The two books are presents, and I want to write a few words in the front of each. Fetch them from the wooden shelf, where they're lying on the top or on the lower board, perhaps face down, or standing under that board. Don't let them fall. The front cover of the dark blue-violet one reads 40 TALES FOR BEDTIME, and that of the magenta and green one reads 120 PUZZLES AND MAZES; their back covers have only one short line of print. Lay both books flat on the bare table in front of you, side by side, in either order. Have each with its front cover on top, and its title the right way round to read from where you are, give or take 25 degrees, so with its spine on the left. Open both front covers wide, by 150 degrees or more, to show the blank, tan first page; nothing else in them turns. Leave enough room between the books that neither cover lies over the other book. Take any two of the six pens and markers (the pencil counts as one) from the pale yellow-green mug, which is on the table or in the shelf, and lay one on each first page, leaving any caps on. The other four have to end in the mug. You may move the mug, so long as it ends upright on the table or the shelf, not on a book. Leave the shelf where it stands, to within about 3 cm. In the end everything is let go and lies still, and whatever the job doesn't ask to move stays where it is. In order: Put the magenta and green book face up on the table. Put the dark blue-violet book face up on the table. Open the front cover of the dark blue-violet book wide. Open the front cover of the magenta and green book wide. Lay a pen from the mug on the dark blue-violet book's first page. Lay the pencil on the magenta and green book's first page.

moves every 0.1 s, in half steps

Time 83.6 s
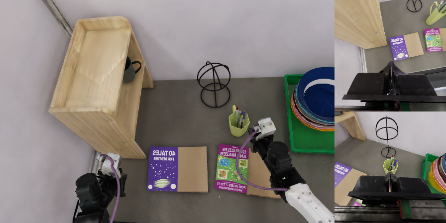C560 R537738354468521592594500533000 L426723310520555581597500476000

R496498501
R496502499
R497502497
R497502497
R497502497
R497502497
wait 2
R500506513496514501520
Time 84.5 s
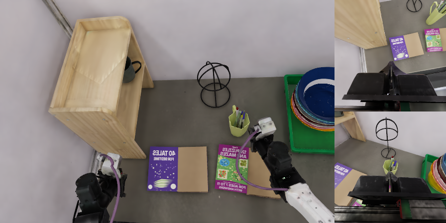C560 R537738355468521592595500533001 L426723310520555581597500476000

R498510527493528502520
R497516549486550504518
R496526560482564505500
R505534564479576508500
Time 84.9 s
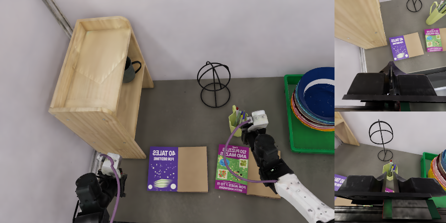C560 R533737363484523596599503515019 L426723310520555581597500476000

R517538562477584508500
R525540556476588509500
R526540552476590509500
R526544544478588510500
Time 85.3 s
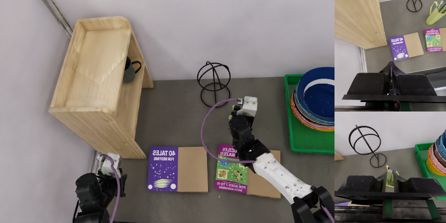C560 R531738378518530594597511478019 L426723310520555581597500476000

R526550537476586509500
R527560515478570504500
R526566496479556500500
R528572471481536494500
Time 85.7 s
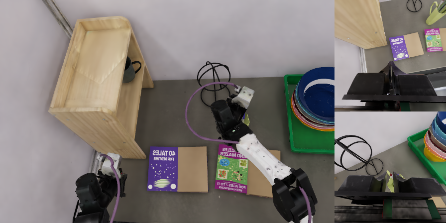C560 R532743386542537583585516450019 L426723310520555581597500476000

R520566469486522491500
R514556469490514491500
R508552473492510491500
R508552475491508489500
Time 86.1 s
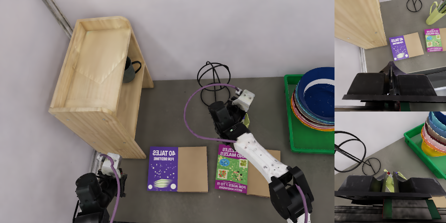C560 R533747385546539580582516445019 L426723310520555581597500476000

R509546478491506489500
R508540480491506489500
R510534480491504489500
R508532480493504489500
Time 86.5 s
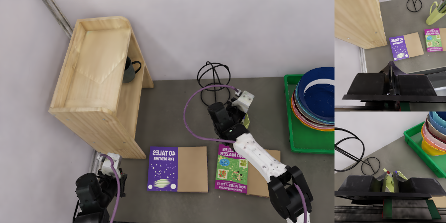C560 R533748384547539579581516444019 L426723310520555581597500476000

R508532480491504489500
R508530481492504491500
R503528484490500493500
R500528487491498495500
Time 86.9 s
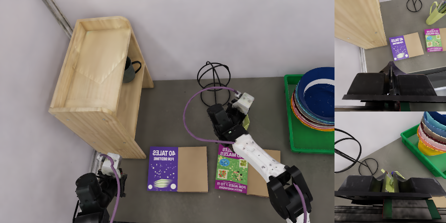C560 R535749383551536578580513441019 L426723310520555581597500476000

R497526489490496497500
R494526492490496499500
R492522493489494501500
R491522495489494501500
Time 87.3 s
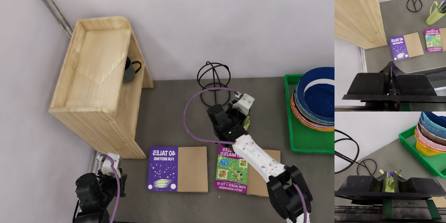C560 R536749383553535577579512440019 L426723310520555581597500476000

R489520495491494501500
R490518497491494501500
R490518497491494501500
R489518496491494501500
R490518497491494501500
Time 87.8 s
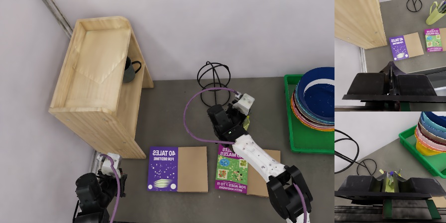C560 R536749383553535577579512440019 L426723310520555581597500476000

R490518497491494501500
R489518496491494501500
R489518496491494501500
R490518497493494502500
R489518496491494501500
R492504498496496501500
R498490499498498499500
R501486496504494501500
R504480495510490501500
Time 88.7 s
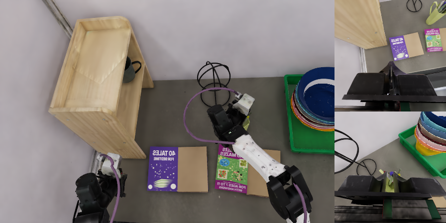C560 R536749382553535577579512440019 L426723310520555581597500476000

R507482490515484500500
R506480494518478501500
R502476501522474505500
R495472509525472508500
